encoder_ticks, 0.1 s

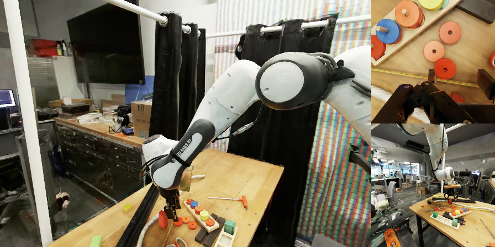R joints 6 43 5 -99 -20 131 -15, 618 78 66, -12 -23 -97, -64 76 -10, 55. Camera 136 468 606, 71 -65 -25, -68 -74 -1
2115,2540,2109,926,1816,3540,1882,55

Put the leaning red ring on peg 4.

2118,2579,2100,956,1804,3564,1886,55
